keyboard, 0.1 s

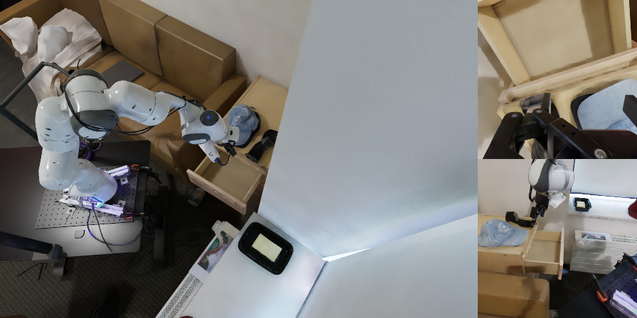R -50 1138 644, 17 97 17, -60 -3 80, 84. Camera 1258, 0 89 45, 100 0 0

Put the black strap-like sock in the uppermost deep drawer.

> d25 f1 w9 i1 q1 l1 x1
